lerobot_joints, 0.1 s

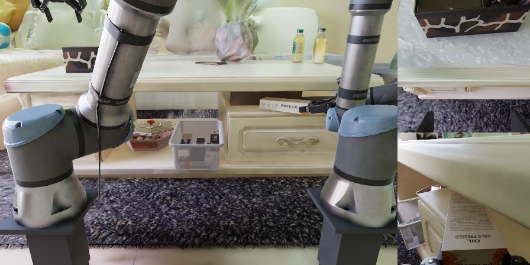R joints -107 -125 -138 40 156 -41, 449 -374 23, 56 78 -28, 81 -58 0, 58. L joints -43 -53 -110 -85 71 42, 368 418 321, 48 3 -88, 1 -100 -3, 88. Camera -554 2 277, 94 1 -33, 1 -100 -1
{"right_j1.pos": -107.4, "right_j2.pos": -125.0, "right_j3.pos": -138.4, "right_j4.pos": 39.9, "right_j5.pos": 156.2, "right_j6.pos": -41.1, "right_grip.pos": 66, "left_j1.pos": -43.3, "left_j2.pos": -52.7, "left_j3.pos": -110.3, "left_j4.pos": -85.3, "left_j5.pos": 71.2, "left_j6.pos": 42.2, "left_grip.pos": 100}

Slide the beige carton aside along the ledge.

{"right_j1.pos": -106.9, "right_j2.pos": -125.8, "right_j3.pos": -138.2, "right_j4.pos": 41.3, "right_j5.pos": 155.8, "right_j6.pos": -40.2, "right_grip.pos": 20, "left_j1.pos": -43.3, "left_j2.pos": -52.7, "left_j3.pos": -110.3, "left_j4.pos": -85.3, "left_j5.pos": 71.2, "left_j6.pos": 42.2, "left_grip.pos": 100}
